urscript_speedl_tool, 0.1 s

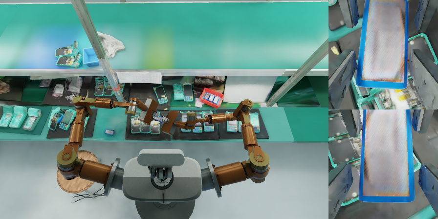R -35 1170 530, -63 63 45, 43 -20 88, 46. L -74 1153 546, 40 91 6, -37 22 -90, 35. Camera 1327, -1 89 46, 100 1 0

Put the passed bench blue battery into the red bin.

speedl(in_tool([0.000, 0.000, 0.000, 0.00, 0.00, 0.00]), a=5) # right
rq_move(125) # right
speedl(in_tool([0.000, 0.000, 0.000, 0.00, 0.00, 0.00]), a=5) # left
rq_move(182) # left
